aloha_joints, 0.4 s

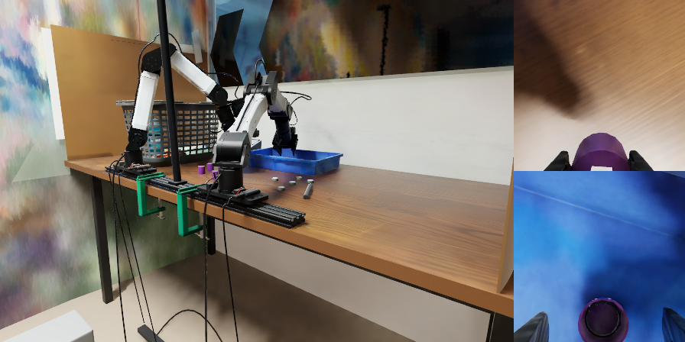R joints 22 147 124 -30 -1 1, 588 -5 52, 56 24 -80, 39 -92 0, 54. L joints -32 104 66 -33 11 -7, 314 18 69, 16 -32 -93, -47 -86 21, 26. Camera -519 -792 242, 74 64 -20, 66 -75 0
[-0.557, 1.816, 1.147, -0.577, 0.197, -0.130, 0.27, 0.391, 2.567, 2.161, -0.517, -0.009, 0.015, 0.55]

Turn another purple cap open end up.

[-0.472, 1.797, 1.291, -0.681, 0.422, -0.236, 0.21, 0.386, 2.374, 2.058, -0.535, -0.031, 0.028, 0.55]
